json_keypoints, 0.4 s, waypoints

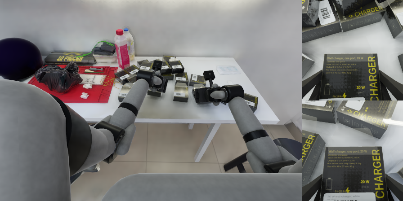R 622 -202 31, 71 9 -70, 13 -99 0, 73. L 680 30 46, 68 -21 -71, -30 -95 0, 73. Base. Camera 64 63 562, 70 0 -72, 0 -100 0
{"right": {"points": [537.1, -212.9, 114.5, 616.3, -155.9, 30.5, 628.3, -248.4, 30.9]}, "left": {"points": [599.2, 55.2, 130.4, 666.3, -14.6, 45.5, 694.2, 74.5, 45.6]}, "base": [0.0, 0.0, 0.000]}

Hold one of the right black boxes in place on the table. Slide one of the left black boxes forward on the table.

{"right": {"points": [537.5, -204.8, 116.1, 620.7, -159.9, 32.4, 625.2, -238.1, 31.6]}, "left": {"points": [604.7, 41.7, 129.1, 683.6, -7.2, 43.6, 694.3, 70.2, 45.0]}}
